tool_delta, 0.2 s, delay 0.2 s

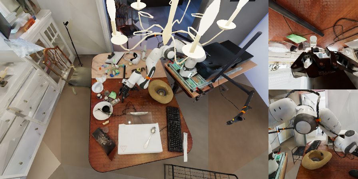R -149 1098 618, -55 72 -43, 61 0 -79, 58. Camera 1195, 0 84 55, 100 0 0

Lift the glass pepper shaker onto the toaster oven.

R491474522502494501499
